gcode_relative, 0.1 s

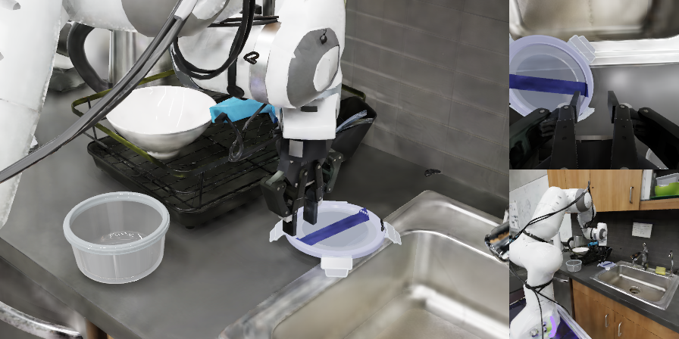R 630 215 69, -1 2 -100, -100 0 1, 38. Camera -73 -419 696, 60 62 -50, 72 -70 0

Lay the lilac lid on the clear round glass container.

G91 G1 X-0.2 Y-0.1 Z-2.8 A-0.1 B0.0 C-0.8 S38.3
